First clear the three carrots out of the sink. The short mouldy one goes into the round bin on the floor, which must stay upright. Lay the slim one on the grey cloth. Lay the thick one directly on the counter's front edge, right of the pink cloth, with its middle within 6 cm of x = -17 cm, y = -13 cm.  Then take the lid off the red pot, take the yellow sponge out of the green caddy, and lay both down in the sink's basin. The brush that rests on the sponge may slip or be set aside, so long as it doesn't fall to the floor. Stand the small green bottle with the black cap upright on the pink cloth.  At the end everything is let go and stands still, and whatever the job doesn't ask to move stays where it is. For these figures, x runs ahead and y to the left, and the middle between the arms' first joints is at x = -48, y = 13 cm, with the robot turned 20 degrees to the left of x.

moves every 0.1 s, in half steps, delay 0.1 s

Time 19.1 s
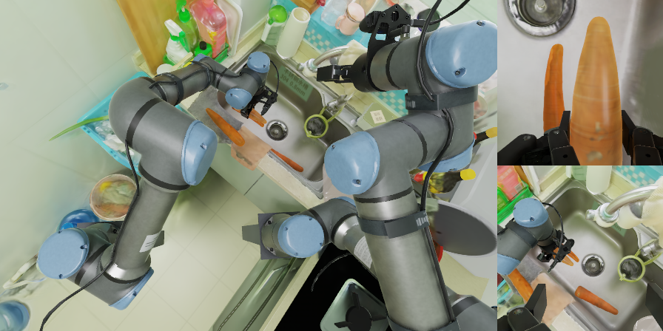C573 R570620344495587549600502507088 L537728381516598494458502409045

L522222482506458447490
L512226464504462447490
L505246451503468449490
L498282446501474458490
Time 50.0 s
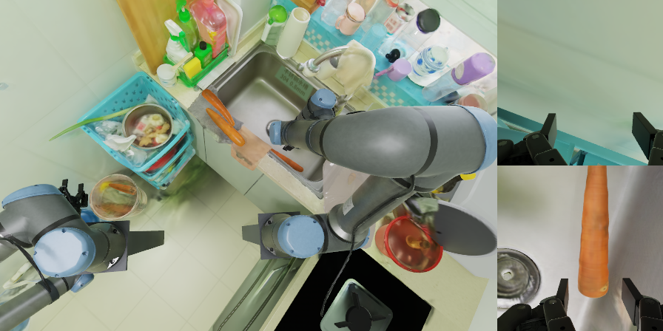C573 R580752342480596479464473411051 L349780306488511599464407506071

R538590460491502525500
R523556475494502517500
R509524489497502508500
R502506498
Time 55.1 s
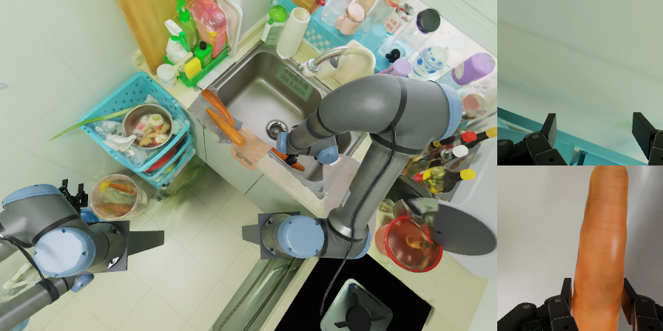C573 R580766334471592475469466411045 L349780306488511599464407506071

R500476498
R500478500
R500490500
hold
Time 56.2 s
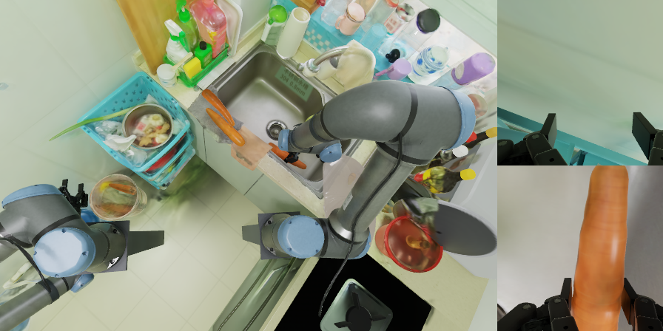C573 R579755338470593480464470412045 L349780306488511599464407506071

R477356563519526504490
R474336559521530506490
R471324547521530508490
R471324533521530510490
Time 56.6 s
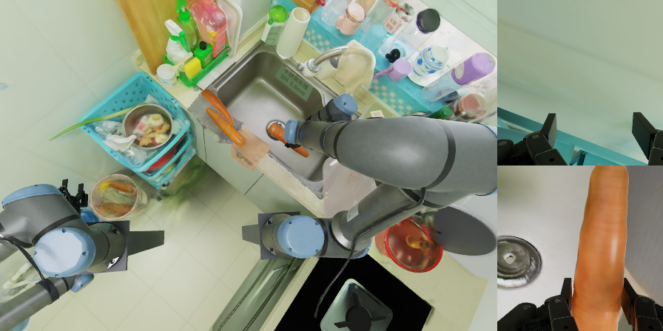C573 R574725348464593498449479416045 L349780306488511599464407506071

R472336519519526510490
R476358505515522510490
R482390498511516509490
R488430497509510505490
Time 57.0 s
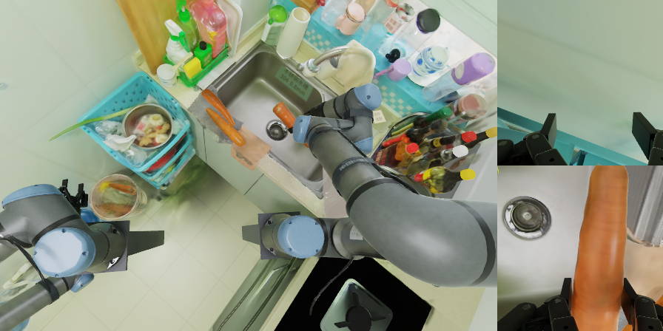C573 R570702350460591511440483422045 L349780306488511599464407506071

R494468501504504504490
R498492500
hold
hold
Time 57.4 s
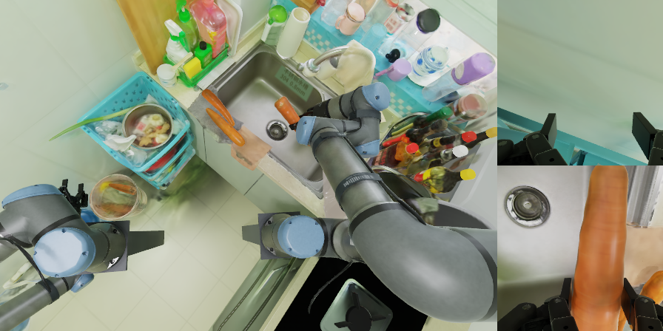C573 R570698349459590513439484422045 L349780306488511599464407506071

hold
R499512474496500498490
R496540404483494496490
R494574316469488491490
R496594261461484488490
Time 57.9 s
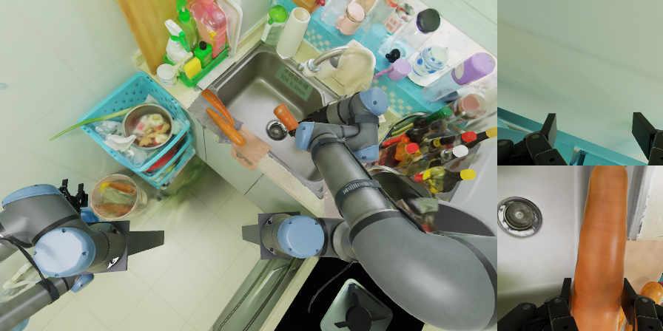C573 R569704334460592504441478422045 L349780306488511599464407506071

R503590266463484490490
R506566330473488493490
R503532419486494498490
R502508478
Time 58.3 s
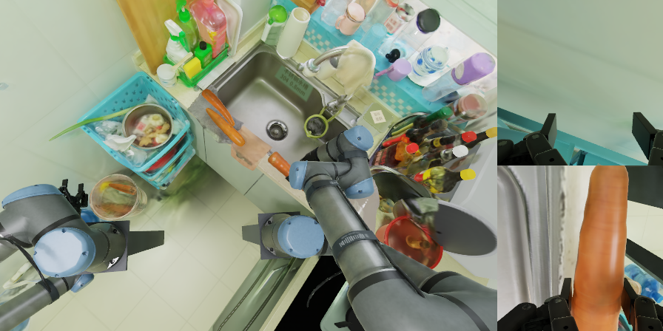C573 R570717302466593484446466423045 L349780306488511599464407506071

hold
hold
hold
hold
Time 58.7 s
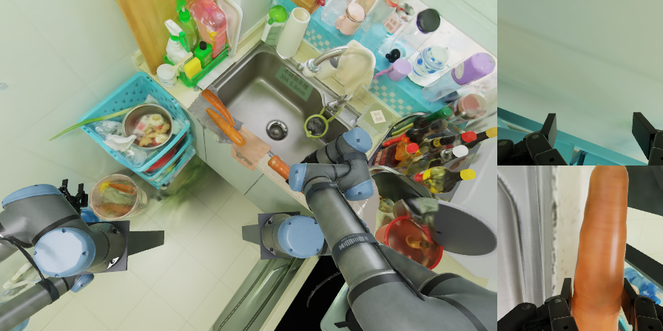C573 R570717302466592483446466423045 L349780306488511599464407506071

R500504500
R500506500
R500510500
R500510498
R500510498
R500508498
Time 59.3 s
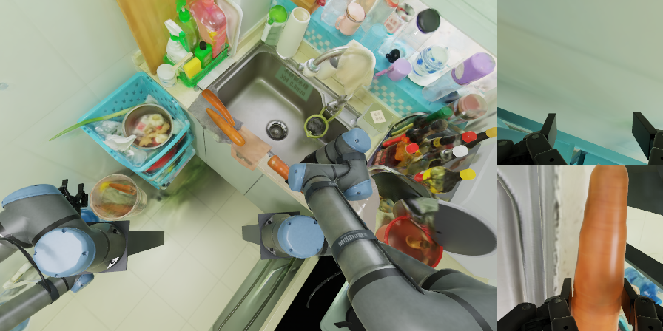C573 R570718302466592483446466423045 L349780306488511599464407506071

R500506498
R500506498
R500506498
R500508498
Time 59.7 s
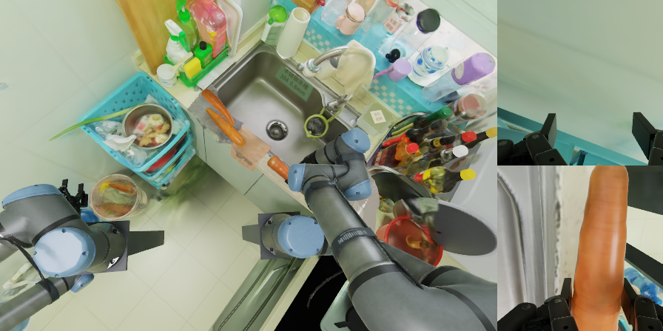C573 R570719302466592483446466423045 L349780306488511599464407506071

R500508498
R500508498
R500506496
R500506496
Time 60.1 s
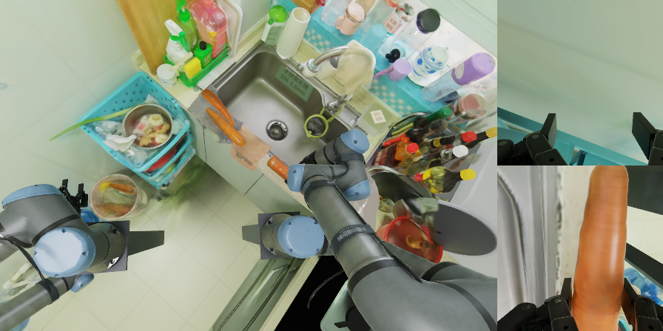C573 R570720302466592483446466423045 L349780306488511599464407506071

R500506498
R500508498
R500506498
R500504498
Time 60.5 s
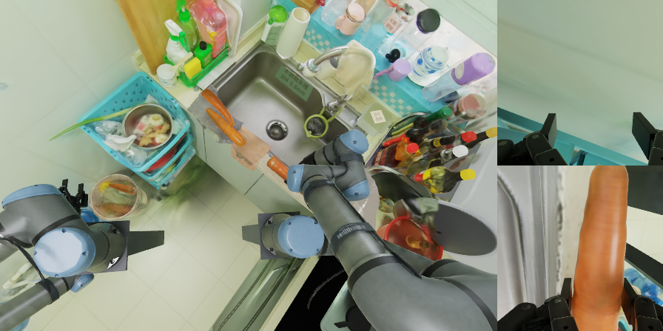C573 R570721302466592483446466423045 L349780306488511599464407506071

hold
hold
R500500498500500500514
R500500498500500500512
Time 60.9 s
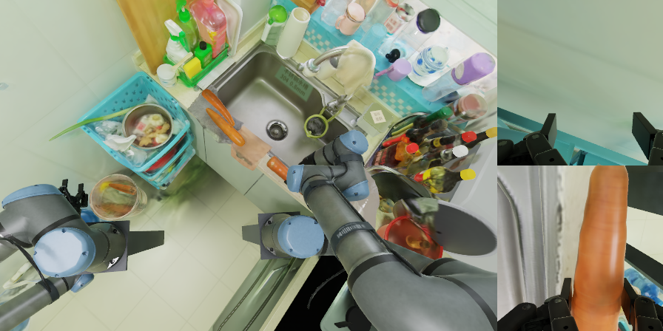C573 R570721302466592483446466423045 L349780306488511599464407506071

R500500498500500500512
R500500498500500500507
R500488498
R500476500
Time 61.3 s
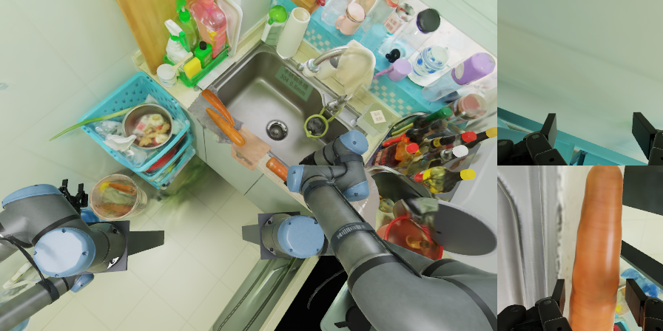C573 R570720301466592483446466423057 L349780306488511599464407506071

R500474502
R500474502
R500472502
R500474502
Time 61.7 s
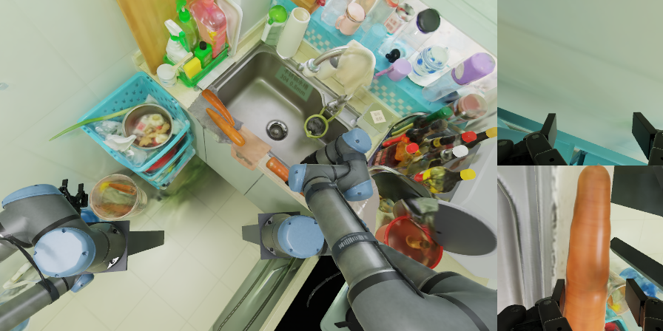C573 R570716301466592483446466423057 L349780306488511599464407506071

R500474502
R500472502
R500472504
R500486502
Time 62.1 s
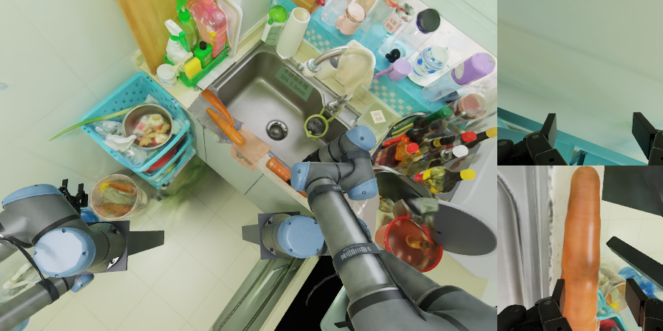C573 R570711301466592483446466423057 L349780306488511599464407506071

R500496502
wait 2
R502498500
R512492497500508502500
R525486491500520504500
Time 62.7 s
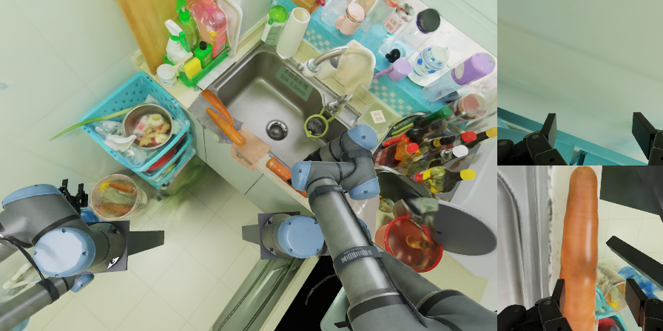C573 R570711301465592484445466424057 L349780306488511599464407506071

R541478486499532506500
R550472479499540506500
R557466470499548508500
R558462462501554510500
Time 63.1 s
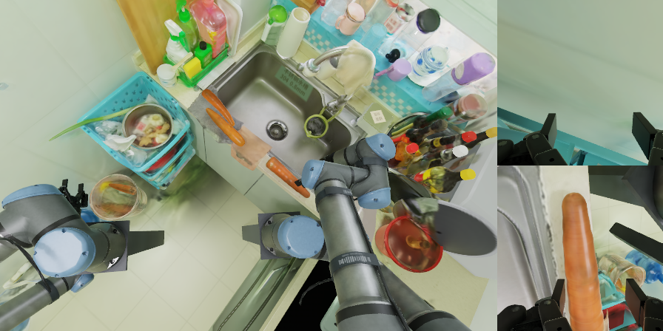C573 R579706297459591492430463439057 L349780306488511599464407506071

R560460455501558510500
R559458451501562510500
R557456446503564510500
R550454442503564512500
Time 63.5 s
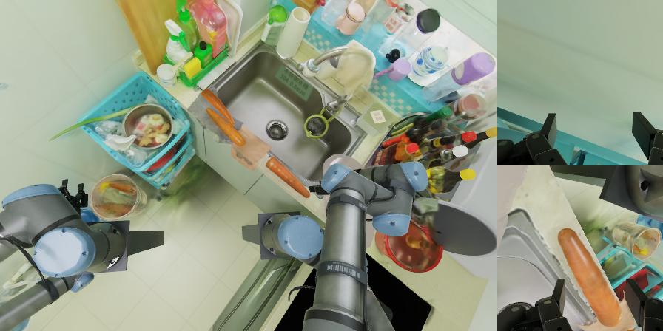C573 R589699289453588510415458469057 L349780306488511599464407506071

R542454441505560510500
R534458442505556510500
R528462445507552507500
R521466451505546508500
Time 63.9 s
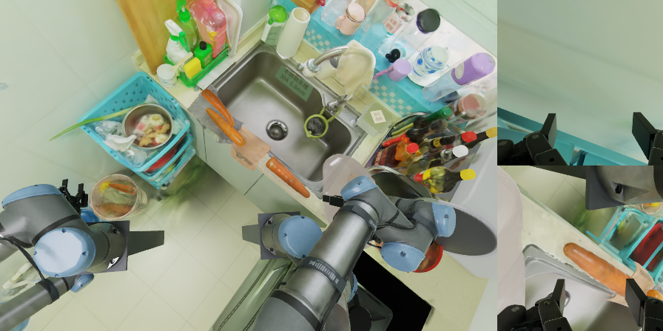C573 R597690277456584532412452503057 L349780306488511599464407506071

R516470462505538506500
R509478471502530504500
R506486481502518502500
R501494492502508500500
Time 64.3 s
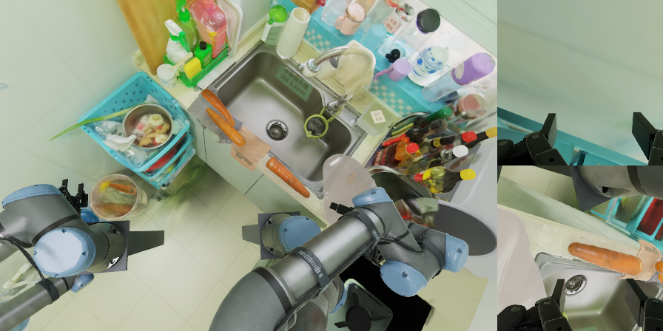C573 R598687272460582541415450517057 L349780306488511599464407506071

hold
hold
hold
hold
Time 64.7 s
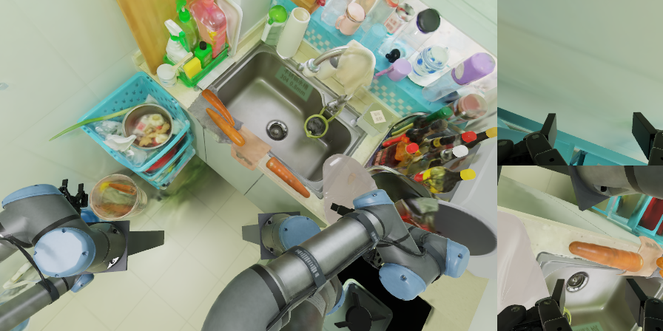C573 R599687272461582541415451517057 L349780306488511599464407506071

R520498498498500496500
R573492488494498483500
R652486474490496465500
R722484450483494450500
R766484425476494442500
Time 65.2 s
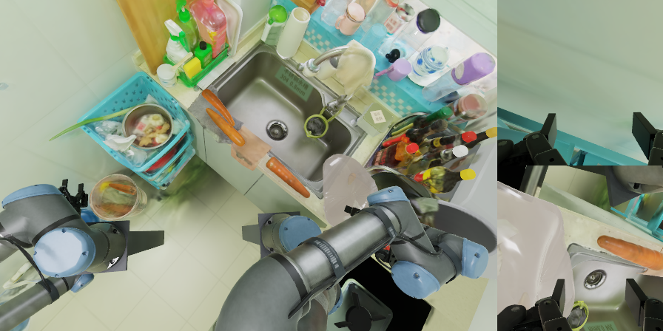C573 R627684266480592534405473517057 L349780306488511599464407506071

R779486400470494443500
R763490385468496449500
R716494390472498461500
R638496421479500474500
